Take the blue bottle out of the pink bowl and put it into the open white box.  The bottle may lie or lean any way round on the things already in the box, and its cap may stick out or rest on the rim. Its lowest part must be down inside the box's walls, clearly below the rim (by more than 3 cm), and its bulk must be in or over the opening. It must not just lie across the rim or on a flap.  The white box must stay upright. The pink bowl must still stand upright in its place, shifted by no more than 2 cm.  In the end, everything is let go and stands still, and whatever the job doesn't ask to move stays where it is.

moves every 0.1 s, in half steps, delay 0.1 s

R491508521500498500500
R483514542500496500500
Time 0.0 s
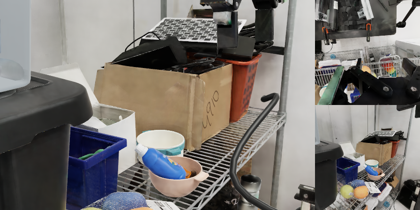C518 R528525362505600492438497422088e634427329

R472524567500492500491
R463528588500488500491
R457528594500486500493
R453530595500484500494
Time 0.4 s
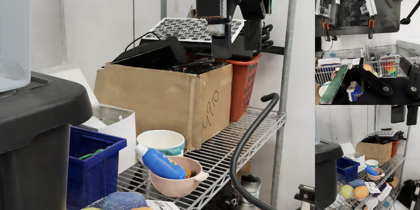C518 R526528369505600492440497420079e630426332

R450532597500484500494
R448532597500482500495
R459524576500486500500
R459524578502484500494
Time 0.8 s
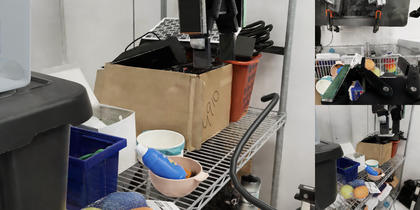C518 R521533381506599492445496416073e620426339

R458526582502482500494
R455528591502480502495
R461522576502484500500
R460526580502484500494
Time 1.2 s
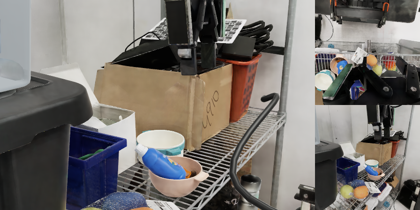C518 R517538391506599492452496413067e612427345

R458530582502480500494
R455534591502478502495
R463528576502482502500
R460530580502482500494
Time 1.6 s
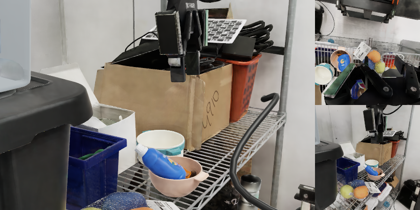C518 R513542401506599492459496409061e605430351

R458532582502482500494
R453536591502480500495
R461530576502484502500
R460534580502482502494
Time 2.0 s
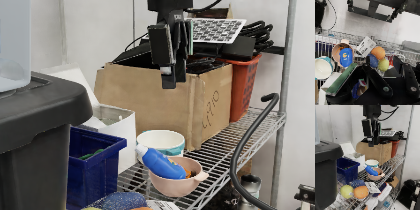C518 R509547409507599492465495406054e599433357

R460538582502480500494
R457540590502480500495
R463532576502484500500
R461538578502484500500
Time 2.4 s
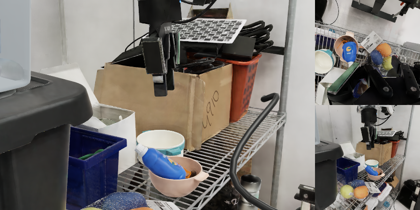C518 R505553420507599493473495404048e592438364

R460542582502482502500
R457546588502480502500
R463536574504484502500
R463542576504486500500
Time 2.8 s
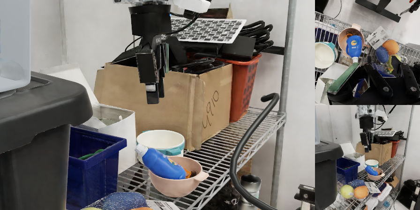C518 R501559429507599492480494402048e586444371

R461548578504486500500
R456554583504484500500
R464544570502488500500
R466546566502490500500
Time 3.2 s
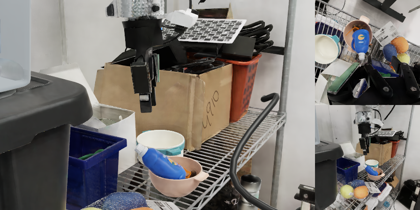C518 R497567437507600493486494401048e581451377

R469544561502492500500
R471542557502492500500
R474538551502492500500
R479530544502494500500
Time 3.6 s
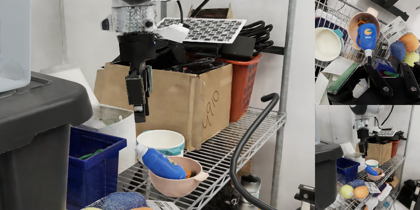C518 R493574443507600493488494401048e577459381

R481524538504494500500
R484518532
R487514529
R487514527
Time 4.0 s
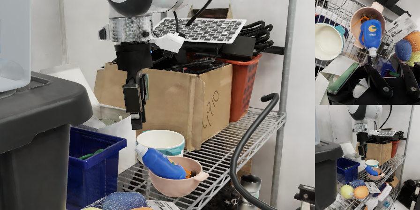C518 R492579446507600493490494401048e574463384

R489514525
R489516525
R489514525
R489508525
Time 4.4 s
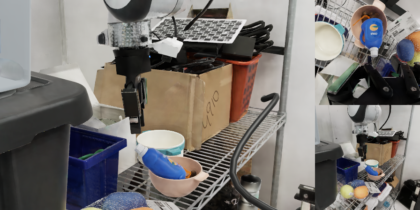C518 R491581446507599493490493401048e573465385

R491502523
R491498523
R493496521
R493496521
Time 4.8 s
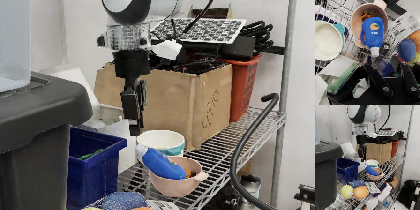C518 R491582447507599493490494401048e573467385

R494498517
R495500511
R497502506
hold
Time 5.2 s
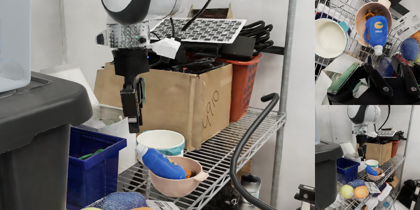C518 R490582450507600495491495401048e573467386

hold
hold
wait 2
R503518494502502504500
R505534493503504508500
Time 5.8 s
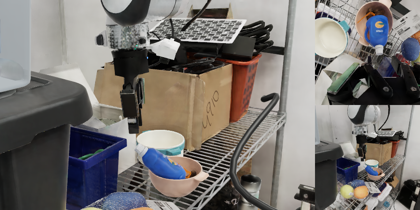C518 R490582450506600495491496400048e572468386

R507538491501504510500
R514542486499506508500
R514536486499506508500
R510530485497506508500
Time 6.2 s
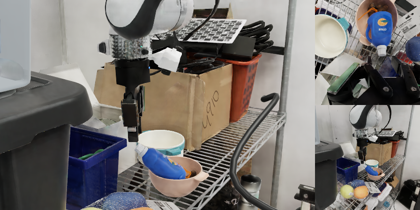C518 R489587450503600498491498400048e572468386

R508524485497506508500
R506520483497506508500
R506512483495506505500
R506512483496506504500
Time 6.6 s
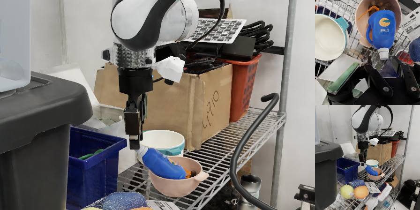C518 R490591451501600499491499400048e572469387

R504514482496506504500
R504518484496506504500
R504516484496506504500
R504510484496506504500
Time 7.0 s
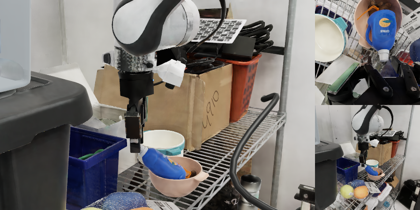C518 R490593450500600499491499400048e572469387

R504504486496506504500
R504500486496506504500
R504500486494506503500
R504500484494506503500
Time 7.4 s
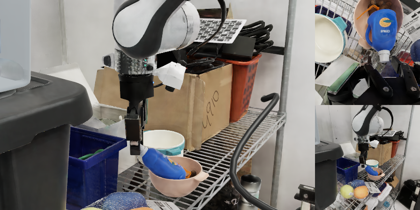C518 R490594450500600499491499400048e572470387

R504500486496504502500
R503498488
R501496490
R501494492
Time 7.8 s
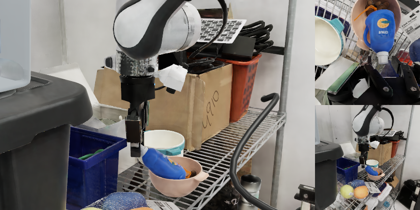C518 R490595449499600497489497401048e572470387

R502492496
R502492498
R502494498
hold
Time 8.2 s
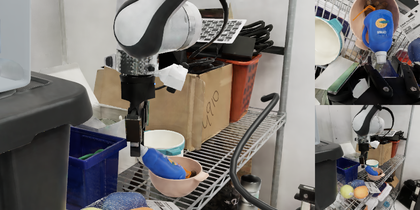C518 R490594449499600497489497401048e573469387

hold
hold
hold
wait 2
R500500502500500500460
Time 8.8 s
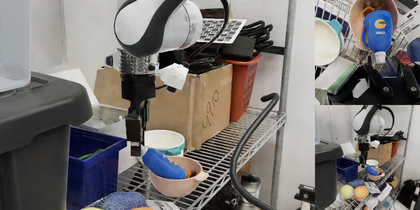C518 R491594448499600497489497401048e573468387

R500500502500500500460
R500500502500500500460
R500500502500500500465
R500500502500500500475
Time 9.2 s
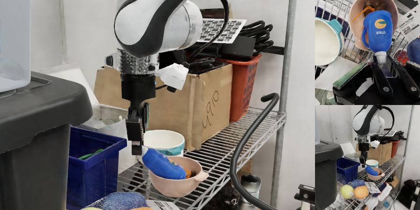C518 R491594448499600497489497401023e573468387

R500500502500500500480
R500500502500500500480
R500500502500500500480
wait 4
R498490500
R500478500
R500454500500496504490
R500432498499494508490
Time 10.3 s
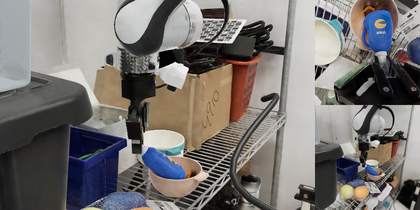C518 R490593449498600497488497401020e574468387

R502412496498484516490
R507400493497476524490
R509400493497468530490
R509404493498466534490
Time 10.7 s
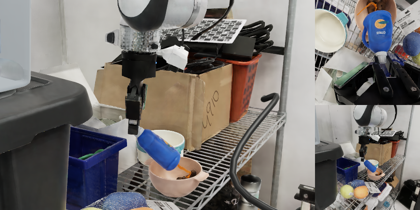C518 R488581450490599497495496400020e578462387

R507414495500464536490
R502420496500462538490
R498428498502462538490
R494430503502462538490
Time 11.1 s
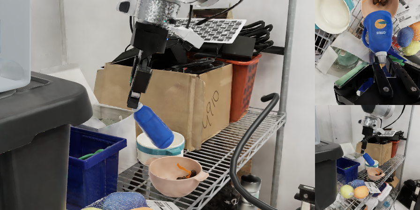C518 R487567451472596492512495401020e588454388

R487434509504464539490
R480436514504464539490
R471442523504464539490
R462446530502464538490
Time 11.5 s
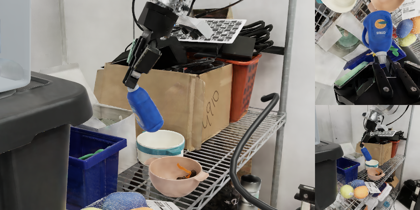C518 R486556453456589486529499404020e596452390

R449452540502462538490
R438460547499462540490
R445478540496472532490
R445490542497476528490
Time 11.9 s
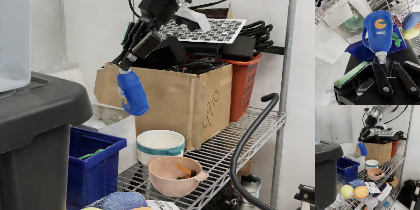C518 R481548458445581480543507410020e599455395

R447498540495478524490
R447498536497480522490
R452498535498482520490
R458502531498486516490
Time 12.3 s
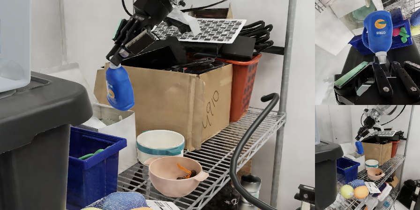C518 R476547462439575474549511414020e598462401

R463504526499488512490
R467506522499490510490
R470506519499490508490
R470508519499490506490
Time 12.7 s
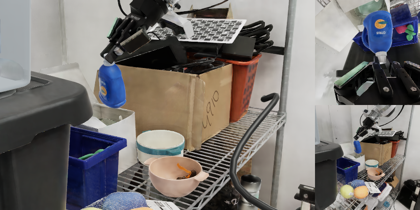C518 R472546466436572472551512415020e597467404

R472508519502490504490
R478510516502492504490
R482512512502492502490
R489514507502492500490
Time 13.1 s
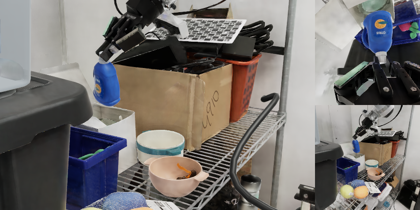C518 R469545468435570470552513415020e595471405

R491514505504492500490
R493514505504494500490
R494514503504494500490
R494512503
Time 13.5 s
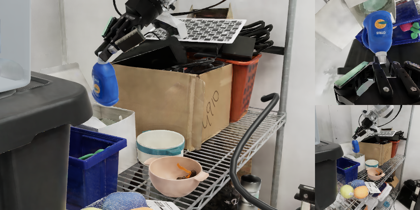C518 R469545468435569470553513416020e594473405

R496510504
R500506504
R502502502
hold
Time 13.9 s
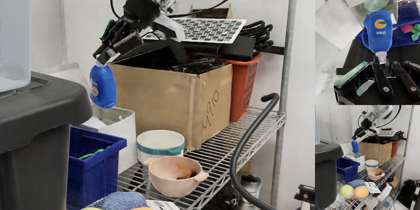C518 R468547468435569469554514417020e593475406

hold
hold
hold
hold
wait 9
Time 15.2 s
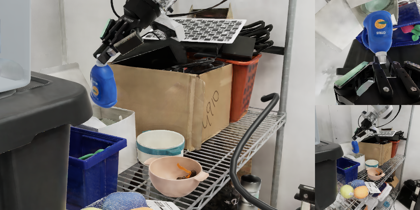C518 R468547469435570470554515417020e593475406

R502502496
hold
hold
hold
hold
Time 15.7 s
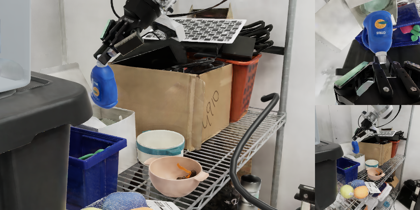C518 R468547468435570469555514417020e593474406

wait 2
R498504504498502498490
R493508505496504498490
R491512507496506496490
R487516507496506496490
R487518509
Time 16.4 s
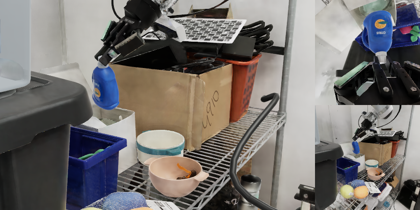C518 R469548468436571470554513417020e593474406

R487520511
R486520513
R486522513
R484524514
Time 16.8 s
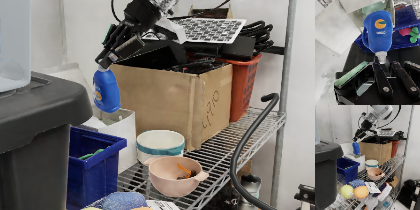C518 R469550468437572470553512416020e592475406

R484524514
R482526516
R482526516
R482526518
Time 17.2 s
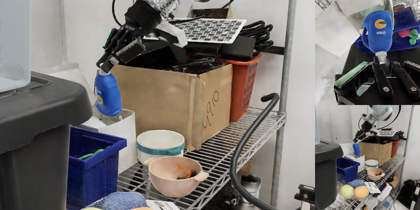C518 R470552468438572469553510416020e592476406

R480526520
R480528520
R480526520
R479528522
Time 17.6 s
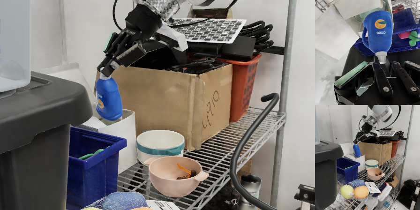C518 R470555468438572469553509416020e592477406

R479528522
R479530522504500504490
R481532522504500504490
R483536522504500504490
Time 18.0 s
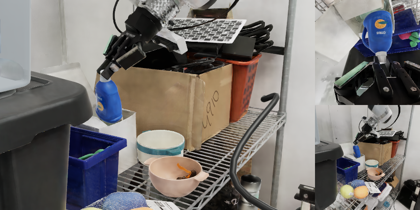C518 R470556469438571468553509416020e592478407

R484536520
R486538520
R486538520
R484536520
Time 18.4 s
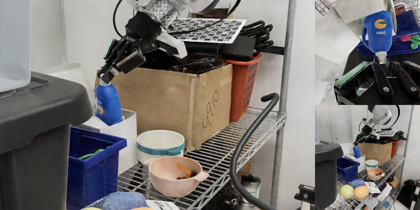C518 R469559469437571468553509416020e591480407

R484534520506500503490
R484534520506500503490
R484534520506500503490
R485536522506500503490
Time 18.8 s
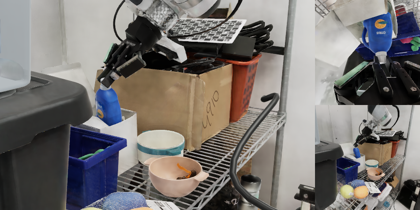C518 R469561469437571468553509416020e591482408

R485538522506502503490
R485536522506502503490
R486536520506500503490
R486536520506500503490
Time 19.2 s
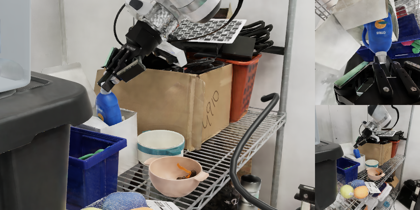C518 R469564470437571468553509415020e590483408

R486534520506500503490
R485536522506500503490
R485536522506500503490
R485534522506500503490
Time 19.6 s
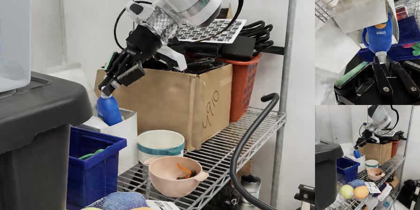C518 R470566470437571468553509416020e590485408

R485536522506500503490
R487536523506500503490
R487534523506500503490
R487534523506500503490
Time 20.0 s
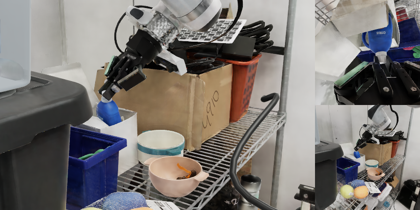C518 R470569471437571468553509416020e590487409

R487536525508500503490
R487534525508500503490
R487536525508500503490
R487538525508500503490
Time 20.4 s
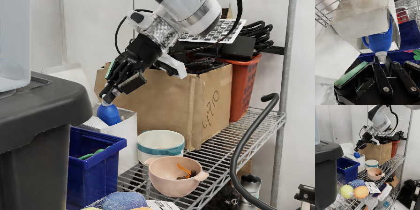C518 R470571471437570468553509416020e589489409

R487538523506502501490
R489540525506502501490
R489542525506502501490
R491540525506502501490
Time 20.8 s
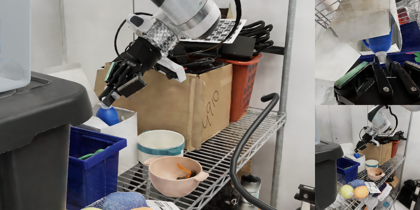C518 R469573471437570468553509416020e589491409

R491538523508500501490
R493534523508500501490
R495532524508500501490
R495532524508500501490
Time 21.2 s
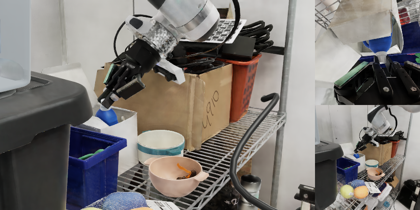C518 R469574471436570468553509416020e588492409

R495532524506502501490
R500500500500500500490
R500500500
hold
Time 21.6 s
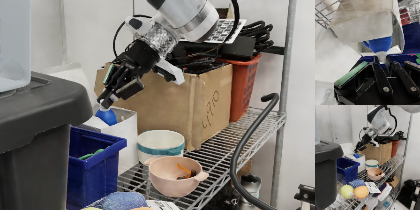C518 R468574472436570468553510416020e588492409

hold
R500500500500500500525
R500500500500500500525
R500500500500500500525
R500498500500500500516
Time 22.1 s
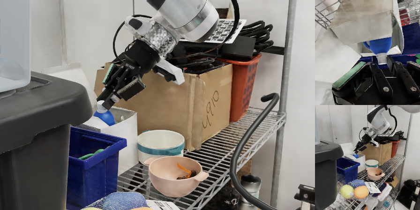C518 R468575472437570468554510416034e588492409

R498498500498502502507
hold
hold
hold
